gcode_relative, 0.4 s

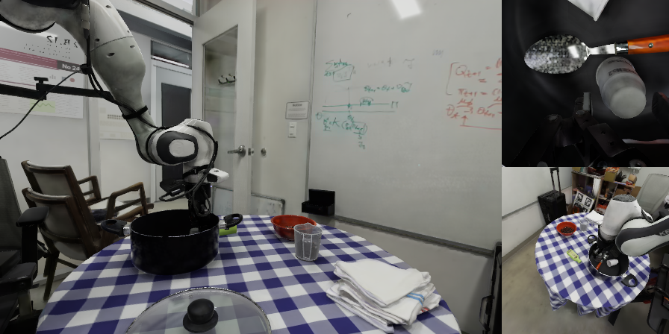R 587 156 54, 0 0 -100, -1 100 0, 57. Camera 360 -541 338, 50 86 -10, 87 -50 3

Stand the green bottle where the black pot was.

G91 G1 X24.4 Y28.3 Z70.1 A0.0 B-3.4 C-1.2 S56.5
